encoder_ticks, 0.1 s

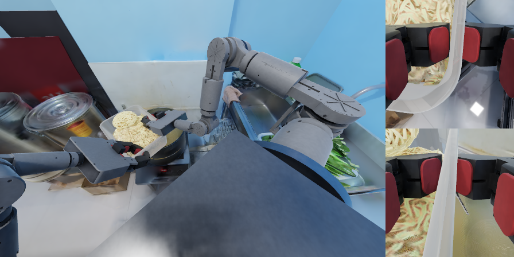R joints 4 84 102 103 -8 -72 -11, 746 -215 308, 90 14 -41, 13 -99 -7, 3. L joints 19 95 126 88 122 104 14, 524 -66 314, 19 -57 -80, -98 -14 -14, 3. Torso joints 513. Base. Head -42 50. Camera 122 -40 876, 48 -44 -76, -67 -74 0
2090,3007,3206,3217,1954,1224,1926,3,2268,3128,3476,3049,3430,3230,2202,3,513,0,0,2048,1570,2616

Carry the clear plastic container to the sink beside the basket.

2111,3002,3208,3238,1956,1224,1923,0,2254,3132,3468,3053,3423,3245,2190,0,513,0,0,2048,1572,2618
